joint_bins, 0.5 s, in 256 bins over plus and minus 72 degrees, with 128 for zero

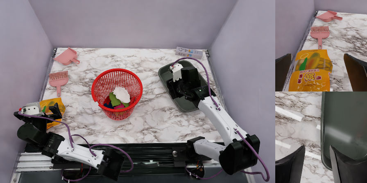R joints 16 64 53 -33 0 -12, 297 -221 184, 68 21 -71, 42 -89 14, 50. L joints 71 16 10 5 60 0, 194 420 202, 98 19 -2, 19 -98 0, 104. Camera -174 22 958, 51 -5 -86, -3 -100 4

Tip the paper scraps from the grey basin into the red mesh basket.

128 128 128 128 128 128 122 128 128 128 128 128 128 255
